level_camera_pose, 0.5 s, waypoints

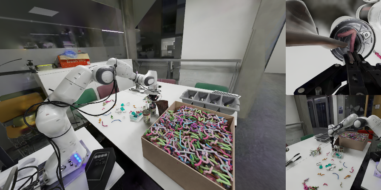R 75 521 923, 0 100 -1, -92 1 40, 3. Camera 641, -3 41 91, 100 7 0
R519630481500600499408501540003

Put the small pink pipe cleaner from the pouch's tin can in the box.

R518628483500600499409500541000
